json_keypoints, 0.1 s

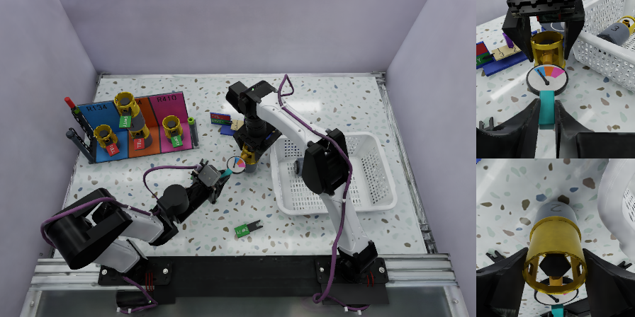R 351 -28 90, 8 -12 -99, -68 -73 4, 56. L 254 55 119, 73 -68 -6, -68 -73 -6, 18. Camera -165 19 967, 49 -1 -87, -1 -100 0
{"right": {"points": [341.5, -14.1, 208.9, 376.6, -0.6, 88.7, 324.6, -56.0, 91.4]}, "left": {"points": [166.3, 136.3, 125.7, 241.6, 41.2, 117.9, 267.3, 68.9, 120.0]}}

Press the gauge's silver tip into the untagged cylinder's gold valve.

{"right": {"points": [325.9, -1.8, 207.7, 365.7, 1.9, 90.4, 323.9, -43.3, 91.0]}, "left": {"points": [152.9, 151.3, 122.7, 233.4, 62.4, 112.4, 247.1, 76.9, 113.5]}}
